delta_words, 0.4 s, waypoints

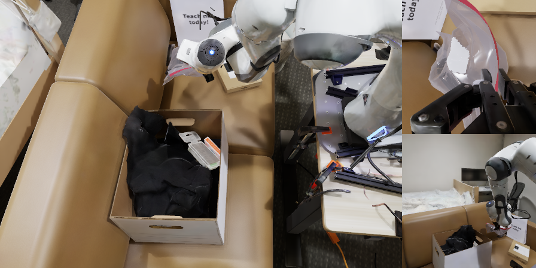R 3 928 754, -7 83 55, 40 53 -75, 16. Camera 1198, 0 89 46, 100 0 0

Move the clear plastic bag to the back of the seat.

R left 13 down 93 away 25 tipaway 3 ccw 2 close 16
